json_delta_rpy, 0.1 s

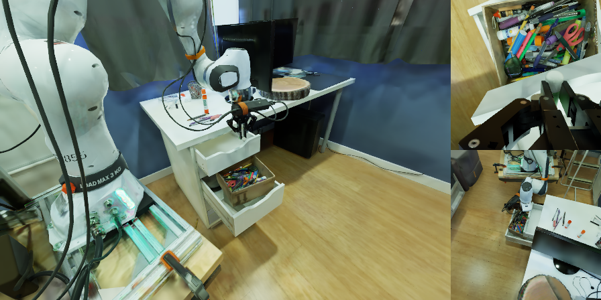R 526 -45 14, 3 -3 -100, -82 58 -4, 17. Camera -40 -475 431, 59 57 -57, 66 -75 -7

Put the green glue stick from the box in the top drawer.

{"arm": {"position": {"x": -0.4, "y": 12.1, "z": -3.0}, "rotation": {"roll": -0.6, "pitch": 0.6, "yaw": 2.5}, "grip": 0.00}}
